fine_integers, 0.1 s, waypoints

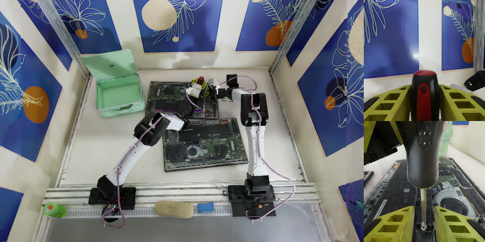R 526 -114 57, 7 99 -14, 100 -8 -2, 21. L 529 -109 166, 83 -41 38, -44 -90 -1, 28. Camera -164 -9 951, 50 0 -86, -2 -100 -1
52585,-11371,5699,-13840,-12550,-11730,2073,52919,-10941,16600,15221,-3637,22830,2829

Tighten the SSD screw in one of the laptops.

52598,-11402,5688,-13851,-12614,-11727,2010,52849,-10902,16602,15312,-3568,22822,0
